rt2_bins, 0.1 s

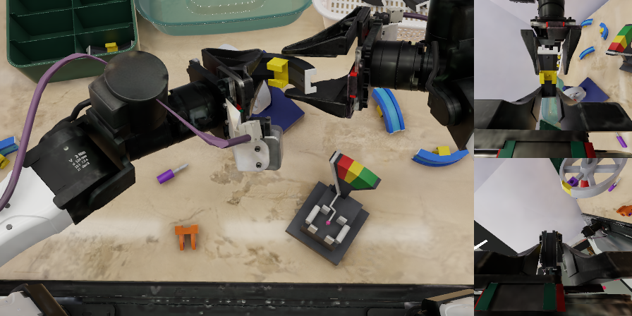R 302 -65 316, 26 92 -29, -56 -10 -82, 54. L 302 -17 316, 48 -85 -23, -56 -9 -82, 30. Camera -2 -2 848, 33 1 -94, 1 -100 -1

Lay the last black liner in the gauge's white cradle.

0 134 118 129 127 124 124 94 122 130 120 137 137 127 206
